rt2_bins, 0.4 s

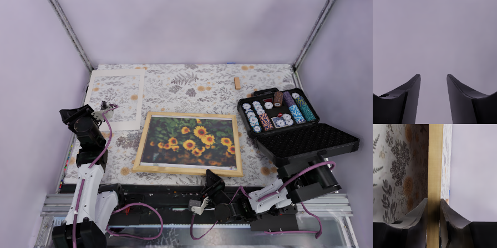R 100 -54 84, 75 62 -22, 27 2 96, 16. L 267 461 272, 79 61 -7, 1 -13 -99, 36. Camera -176 8 954, 50 2 -86, 1 -100 -2

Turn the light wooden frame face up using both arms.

0 128 127 128 129 128 129 255 128 128 128 128 127 129 150
